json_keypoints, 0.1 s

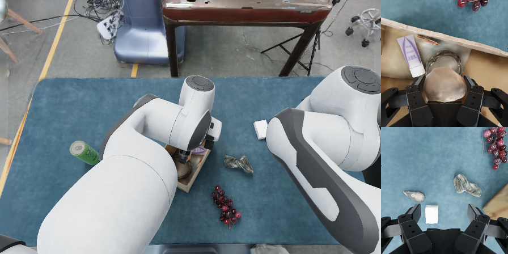R 470 -296 250, 0 0 -100, -22 98 0, 74. L 465 2 128, -24 11 -97, -94 22 26, 59. Camera 245 -16 875, 39 0 -92, 3 -100 1
{"right": {"points": [469.5, -295.8, 370.4, 480.3, -341.3, 250.4, 459.9, -249.7, 250.5]}, "left": {"points": [494.1, -10.9, 243.5, 428.2, 10.8, 137.9, 502.7, -6.6, 117.5]}}

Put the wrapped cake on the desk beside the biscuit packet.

{"right": {"points": [469.6, -295.8, 370.6, 480.3, -341.5, 250.5, 459.8, -249.5, 250.7]}, "left": {"points": [485.3, -4.9, 267.9, 420.7, 18.9, 161.9, 495.8, 2.5, 142.2]}}
